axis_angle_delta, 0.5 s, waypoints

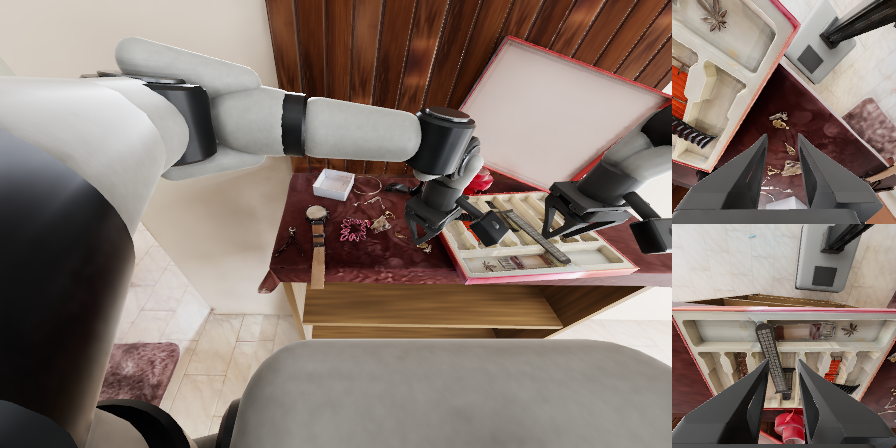R 339 -347 72, 0 -1 -100, -7 100 -1, 34. L 367 -121 33, -1 0 -100, -64 77 0, 37. Base. Camera 65 58 374, 70 -1 -72, 0 -100 1

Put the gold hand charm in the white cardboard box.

right position: 0.0 0.0 0.0; rotation: -0.35 -0.85 0.39 0.5; gripper: 3.4
left position: 0.1 -0.2 -0.9; gripper: 3.9
base: 0.0 0.0 0.0
